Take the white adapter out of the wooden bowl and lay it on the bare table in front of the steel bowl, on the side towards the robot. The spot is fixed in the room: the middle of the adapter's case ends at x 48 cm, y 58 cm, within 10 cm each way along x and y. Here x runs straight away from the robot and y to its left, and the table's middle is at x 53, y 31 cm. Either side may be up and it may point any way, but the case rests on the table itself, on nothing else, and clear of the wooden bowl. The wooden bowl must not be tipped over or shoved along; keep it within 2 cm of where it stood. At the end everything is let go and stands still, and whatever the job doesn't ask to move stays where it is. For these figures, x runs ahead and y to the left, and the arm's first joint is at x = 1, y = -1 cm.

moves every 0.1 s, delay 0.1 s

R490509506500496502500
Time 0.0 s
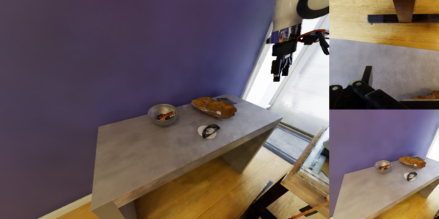C533 R645546381528595483416515448087e690436302

R481518511501492504500
R466533520501486506500
R455546525501481508500
R449554529500478509500
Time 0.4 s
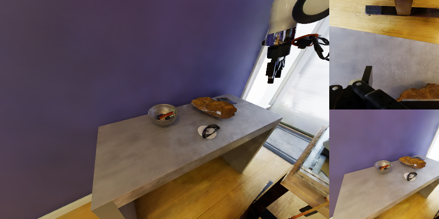C533 R639550385524596487420512441087e688436307

R447558531500476509500
R446559532500476509500
R447560533500476509500
R448561533501475508500
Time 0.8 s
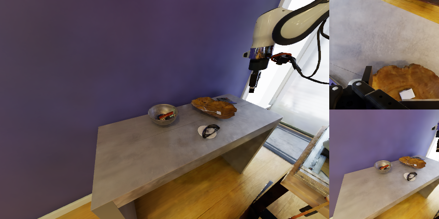C533 R623567393516599493434505425087e678436322

R449563534501475508500
R451566532502475509500
R452568531501475509500
R461563526501478508500
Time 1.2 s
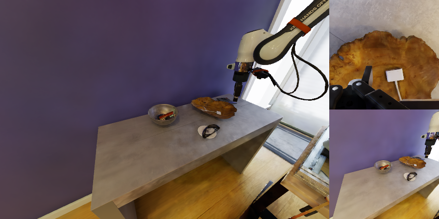C533 R609584401507600498453501412087e666441339

R467557522501482506500
R477543518501488504500
R484532514501492502500
R490518510501495501500
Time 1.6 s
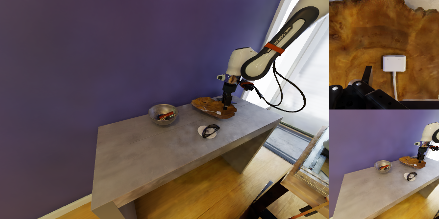C533 R600601406501600499468499405087e656449353

R495508508501497501500
R498502506
R500499504
R501499503
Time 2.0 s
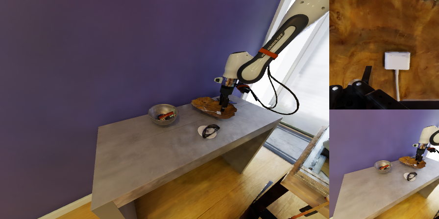C533 R598604408500600499469499405087e654452356

R501500503
R501500502
hold
hold
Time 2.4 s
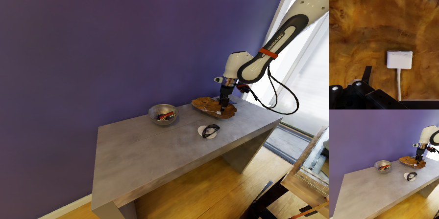C533 R598604409500600500470500405087e654452356

hold
hold
hold
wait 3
R502505505500499500489
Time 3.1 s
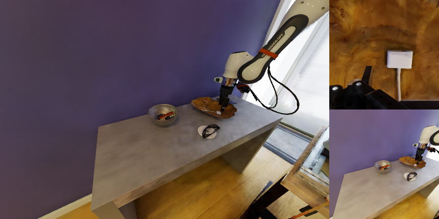C533 R598604409500600500471500404087e654453357

R502510511500499500488
R502517511500499500480
R500523510500499500490
R498524507500499499491
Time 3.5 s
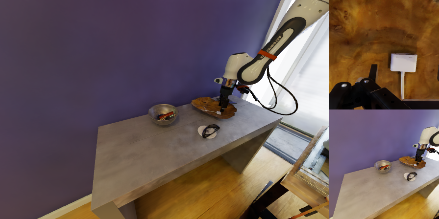C533 R599606410499600500472500404070e654454358

R498523506
R498517506
R498512507
R498507507
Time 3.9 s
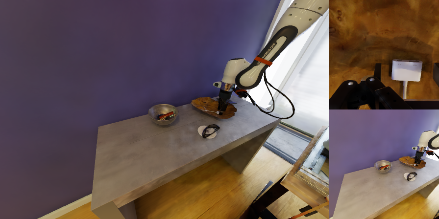C533 R599613410499600499473499404065e652458362

R498503506
R499501506
R499500505
R500500505
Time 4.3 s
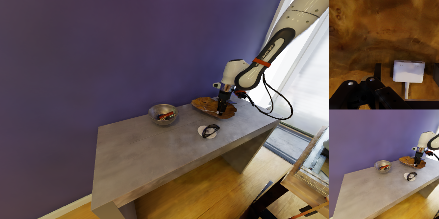C533 R599614410499600499473499404065e651459363

R500501505
R500501504
R499501502
hold
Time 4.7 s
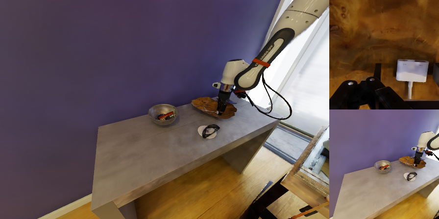C533 R599614412500600500473500404065e651459363

hold
hold
hold
R501499500500500500460
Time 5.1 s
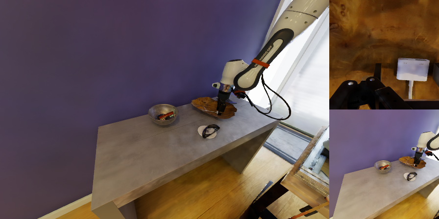C533 R598614412500600500473500404065e650459363

R501499500500500500460
R501499500500500500460
R501499499500500500460
R502500498499500500460
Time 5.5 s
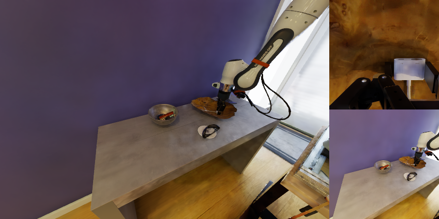C533 R598614412500600500472500404040e650459363

R502500498499500500463
R502500498499500500463
R502500498499500500463
R502500498
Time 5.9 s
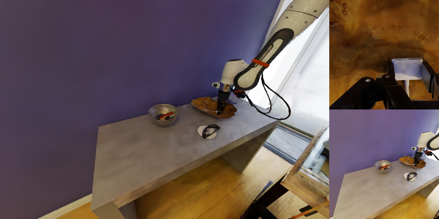C533 R598614412500600500472500404037e650459363

R502500498
R502500498
R501500498
R501500498
R501500498
R500500498
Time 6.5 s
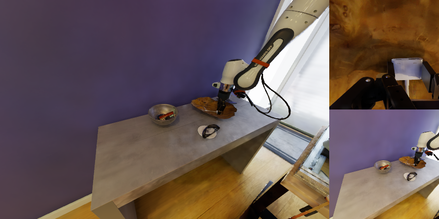C533 R598614412500600500472500404037e651459363

R500500498
R500500498
R500494498
R500487498
R499471496
R497456494
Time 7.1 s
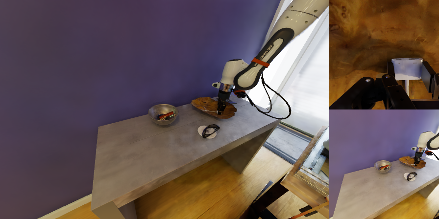C533 R599613411501600499473499404037e651458362

R484439483501497501490
R472428471502493501490
R457431458502488501490
R447439449501485501490
